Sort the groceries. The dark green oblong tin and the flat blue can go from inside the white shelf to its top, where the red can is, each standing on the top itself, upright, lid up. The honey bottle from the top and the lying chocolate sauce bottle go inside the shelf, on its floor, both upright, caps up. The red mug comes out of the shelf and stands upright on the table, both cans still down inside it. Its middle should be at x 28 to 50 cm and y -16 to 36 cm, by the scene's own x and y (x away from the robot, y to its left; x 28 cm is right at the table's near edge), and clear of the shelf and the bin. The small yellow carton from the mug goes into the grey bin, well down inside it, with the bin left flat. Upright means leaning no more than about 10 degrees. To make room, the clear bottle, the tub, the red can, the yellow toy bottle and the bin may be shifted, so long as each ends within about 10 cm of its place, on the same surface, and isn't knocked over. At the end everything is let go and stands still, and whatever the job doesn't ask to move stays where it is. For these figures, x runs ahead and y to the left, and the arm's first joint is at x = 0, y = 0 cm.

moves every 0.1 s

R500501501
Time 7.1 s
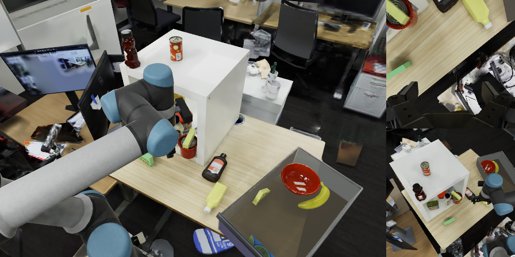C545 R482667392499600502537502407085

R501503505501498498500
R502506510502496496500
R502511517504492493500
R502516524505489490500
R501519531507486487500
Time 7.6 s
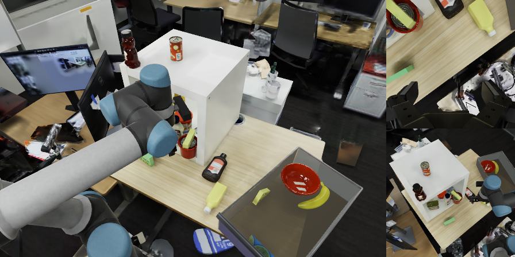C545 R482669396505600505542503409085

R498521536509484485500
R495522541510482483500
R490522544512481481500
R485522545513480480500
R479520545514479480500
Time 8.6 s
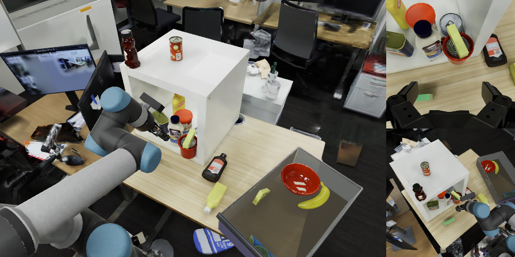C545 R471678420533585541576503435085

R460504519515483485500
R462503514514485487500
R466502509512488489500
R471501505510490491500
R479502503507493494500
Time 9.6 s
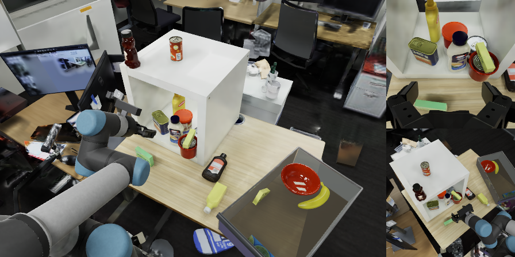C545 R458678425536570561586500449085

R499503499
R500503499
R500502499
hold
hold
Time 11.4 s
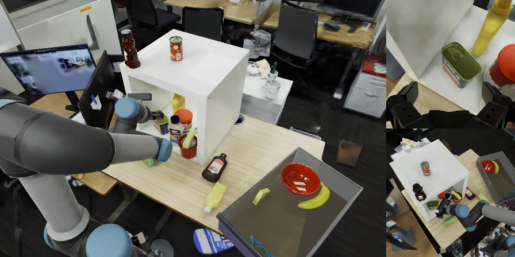C545 R455697461508576565600492496085

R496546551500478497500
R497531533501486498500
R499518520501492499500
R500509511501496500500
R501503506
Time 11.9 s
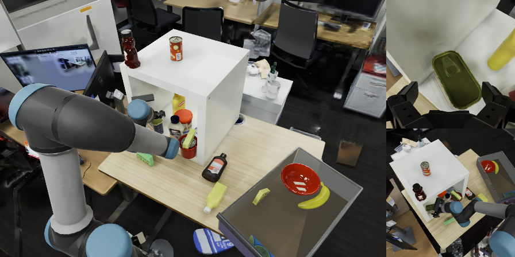C545 R453709473498576565598490515085

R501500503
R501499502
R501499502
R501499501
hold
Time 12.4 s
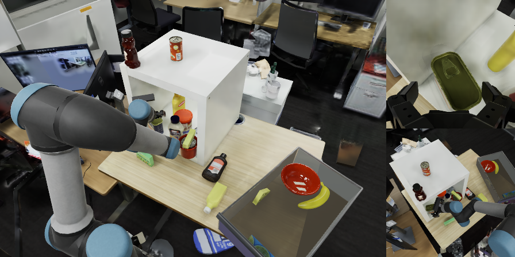C545 R453709474497576566598490515085

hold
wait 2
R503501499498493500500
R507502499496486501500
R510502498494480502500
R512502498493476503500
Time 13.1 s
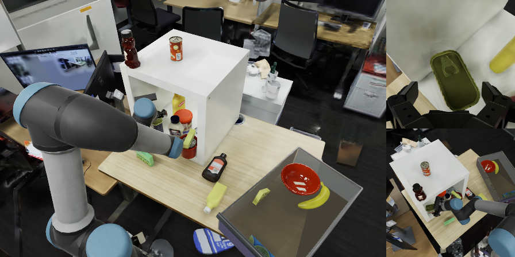C545 R455710474491577563597492524085

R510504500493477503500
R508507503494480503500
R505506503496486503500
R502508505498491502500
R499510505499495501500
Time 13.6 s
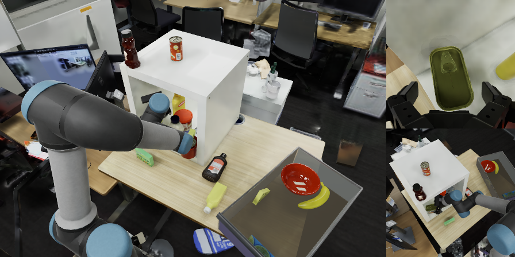C545 R457711475478580555591496542085

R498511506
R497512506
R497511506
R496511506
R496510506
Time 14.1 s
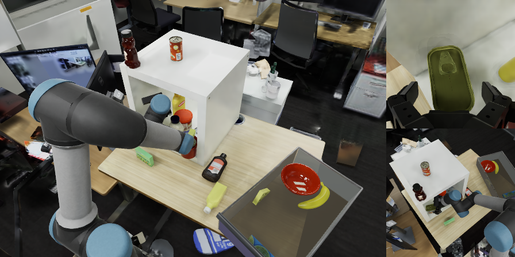C545 R457715476477580555590496544085

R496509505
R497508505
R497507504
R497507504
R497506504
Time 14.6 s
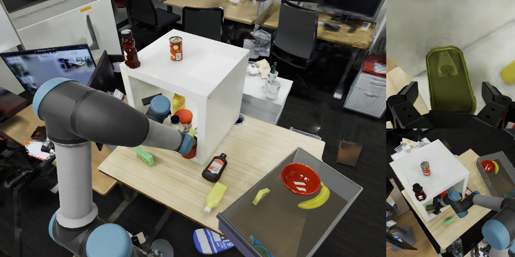C545 R456717478477580555590496544085

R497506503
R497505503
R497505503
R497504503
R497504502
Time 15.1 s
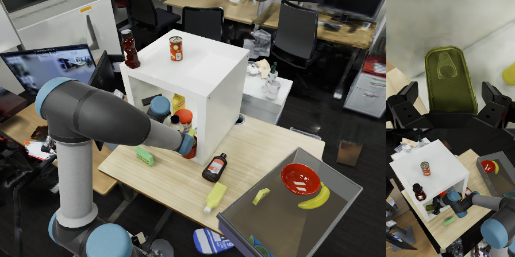C545 R456718479477580555590496544085

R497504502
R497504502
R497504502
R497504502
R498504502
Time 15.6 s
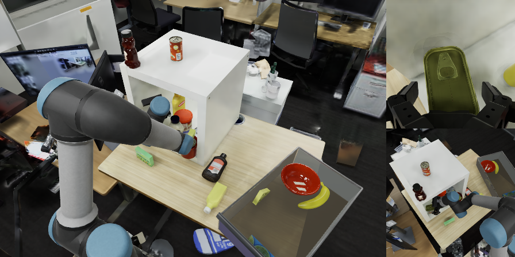C545 R455719479477580555590496544085

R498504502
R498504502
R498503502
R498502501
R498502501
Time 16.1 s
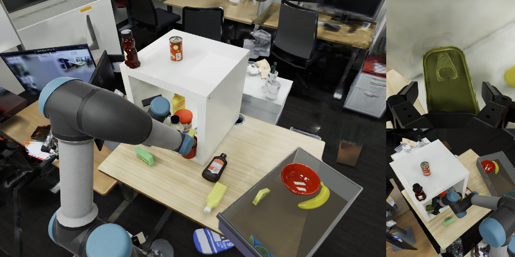C545 R455720480477580555590496544085

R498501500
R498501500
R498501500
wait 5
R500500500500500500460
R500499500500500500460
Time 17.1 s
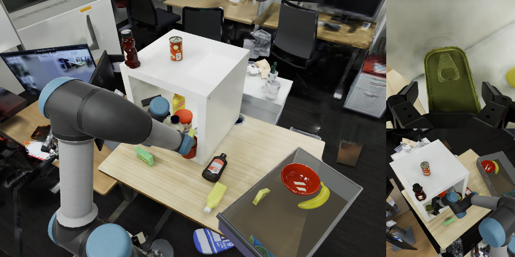C545 R455720480477580555590496544085

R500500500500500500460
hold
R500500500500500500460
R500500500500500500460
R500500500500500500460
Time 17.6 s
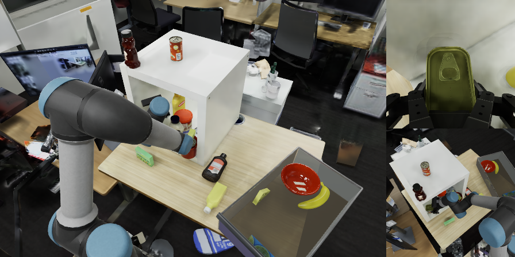C545 R455720480477580555590496544052

R500500500500500500460
R500493497500501500460
R499486494500502500490
R496475481499506501490
R494466470500510501490
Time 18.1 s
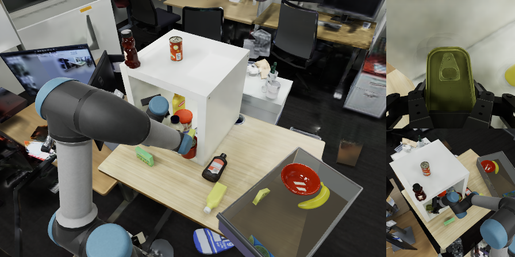C545 R455719479477581555590496543052

R490456456500514501490
R488448446500518501490
R487442439500520500490
R486439435500521500490
R489452449500516500490
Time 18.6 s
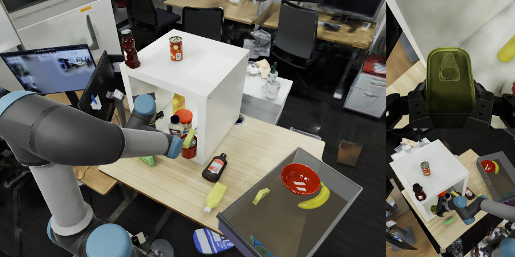C545 R452703463487581557597497525052

R492448452501513500490
R494444454501511500490
R499433458501507500490
R504424460501504500490
R511417468500498500490
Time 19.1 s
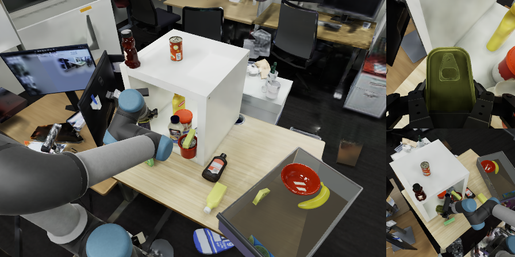C545 R451685449493581558599498515052

R510434478
R514431483501494500490
R516428487501492500490
R519420488501490500490
R521413488501488499490
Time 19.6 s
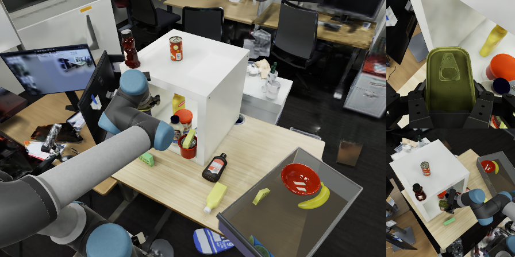C545 R455664444489581558598498522052

R517431491501490499490
R517429490501490499490
R518427490501490499490
R520420490501489499490
R523419493501490499490
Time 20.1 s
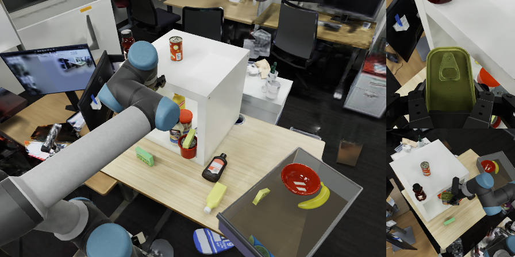C545 R461642442483581556595498533052

R525421497501491500490
R525435503501495500490
R525448508501498500490
R523463512501501500490
R521474514501503500490
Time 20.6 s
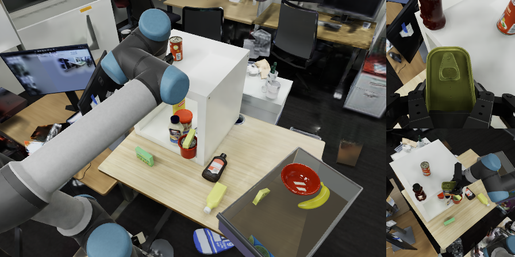C545 R468624443480581555593497537052

R519483515501504500490
R518488516501505500490
R517492517501506500490
R517495518501507500490
R516497519500507500490
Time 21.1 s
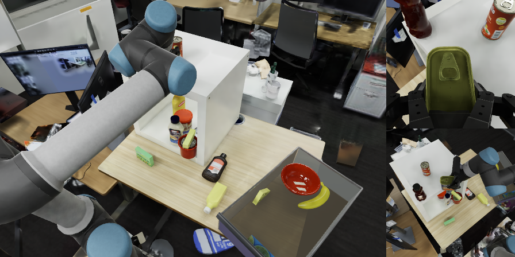C545 R473621447482581557594498533052

R515498519500507500490
R515499519500507500490
R515500520500507500490
R515501520501508500490
R515501520501508500490
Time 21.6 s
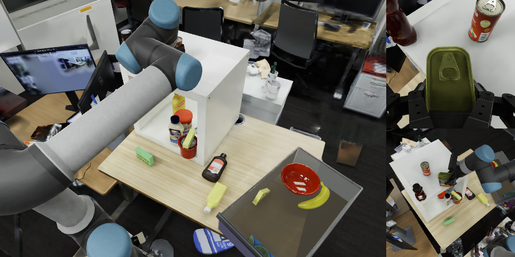C545 R478622453487581557597498525052

R514501520501508500490
R514501519501507500490
R513501518501507499490
R512501517500506499490
R510500514500505499490
